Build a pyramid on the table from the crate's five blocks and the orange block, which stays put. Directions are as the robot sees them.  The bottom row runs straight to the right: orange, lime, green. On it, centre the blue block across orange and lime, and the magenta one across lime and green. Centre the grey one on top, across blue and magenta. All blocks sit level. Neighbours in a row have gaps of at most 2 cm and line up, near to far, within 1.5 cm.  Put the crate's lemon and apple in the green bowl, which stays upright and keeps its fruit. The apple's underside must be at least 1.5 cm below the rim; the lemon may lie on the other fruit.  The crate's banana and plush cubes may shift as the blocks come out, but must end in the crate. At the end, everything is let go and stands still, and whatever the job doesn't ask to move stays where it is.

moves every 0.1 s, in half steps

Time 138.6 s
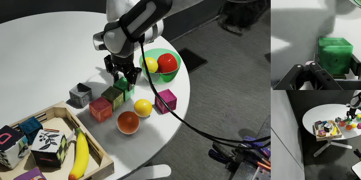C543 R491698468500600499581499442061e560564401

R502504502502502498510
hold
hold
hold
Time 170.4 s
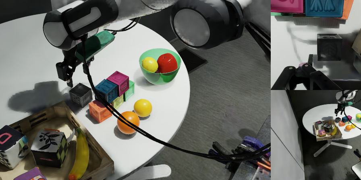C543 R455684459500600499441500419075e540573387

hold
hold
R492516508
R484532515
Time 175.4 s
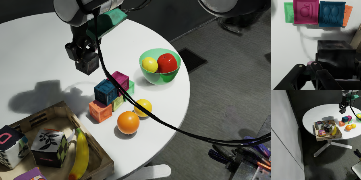C543 R466664460498600501442500419052e548555383

R644472455495502495490
R607508461
R575530470
R544528479
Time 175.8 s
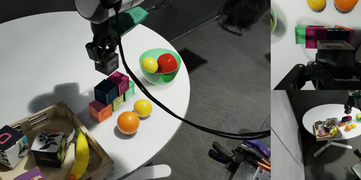C543 R480663455500600499441499419052e555545379

R525520487
R516506493
R511498496
R509496498
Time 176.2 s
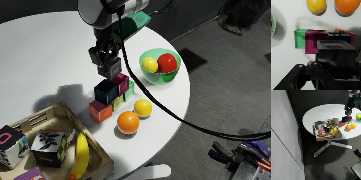C543 R481666454500600499441500419052e556544379

R509494498
R509496498
R506498499
hold
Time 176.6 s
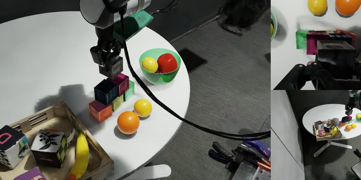C543 R483665455500600500441500419052e556543379

hold
R497502497
R497502497
R496500499
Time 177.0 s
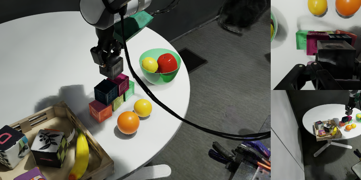C543 R483665454500600500441500419052e556543378

hold
hold
hold
hold
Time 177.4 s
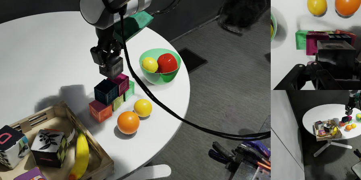C543 R483665454500600500441500419052e556543378

hold
R492516506
R487532513
R487546513
R487556511
R490554510
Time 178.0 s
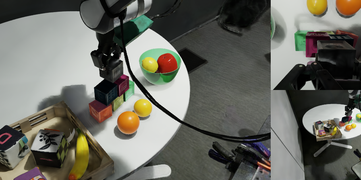C543 R483669454500600500441500419052e555545379

R490546508
R493532503
R496520499
R496514499
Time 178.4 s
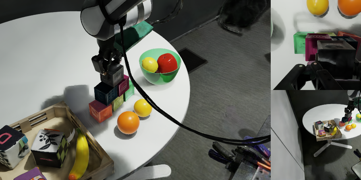C543 R483673454500600500441500419052e554547380

R496510499
R496510499
R496512499
R496512499500500500516
R496512499500500500516
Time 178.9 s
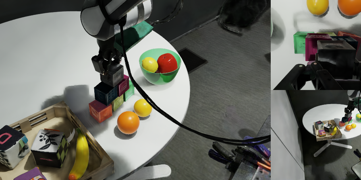C543 R483673454500600500441500419055e554547380

R496512499500500500516
R496510499500500500510
R496506499
hold
